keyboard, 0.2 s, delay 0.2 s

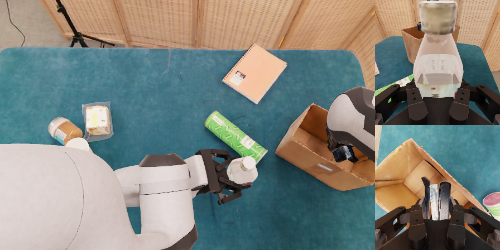R 406 661 212, 2 100 -7, -99 1 -17, 39. L 142 682 143, 89 42 19, 21 -1 -98, 53. Camera 823, 0 93 38, 100 0 0

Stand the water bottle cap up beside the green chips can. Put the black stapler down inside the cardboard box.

R> d1 f33 w1 x39 L> f11 x39
